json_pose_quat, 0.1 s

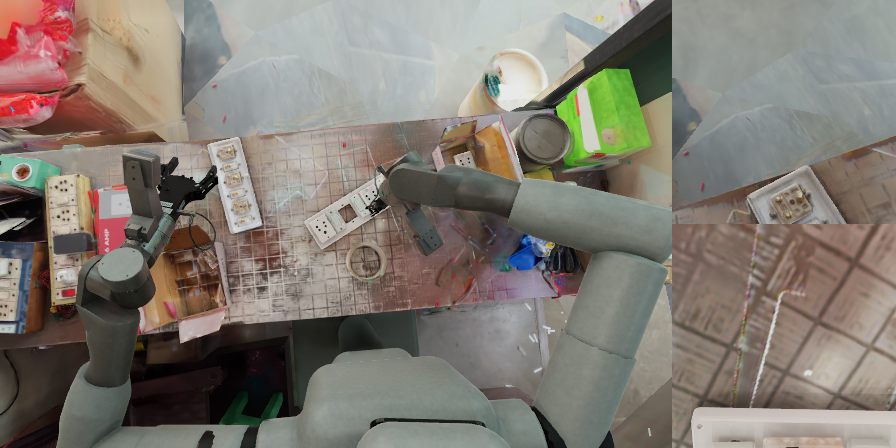R 392 -49 33, 0 9 -100, -50 86 8, 4. L 467 330 195, 78 -23 -58, -28 -96 0, 70. Camera 266 72 927, 10 -2 -100, -7 -100 1
{"right": {"position": [0.392, -0.049, 0.033], "rotation": [0.011, -0.258, 0.965, 0.044], "gripper": 0.004}, "left": {"position": [0.467, 0.330, 0.195], "rotation": [0.065, 0.879, -0.127, 0.454], "gripper": 0.070}}

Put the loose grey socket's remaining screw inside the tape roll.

{"right": {"position": [0.396, -0.050, 0.057], "rotation": [0.015, -0.257, 0.965, 0.044], "gripper": 0.000}}
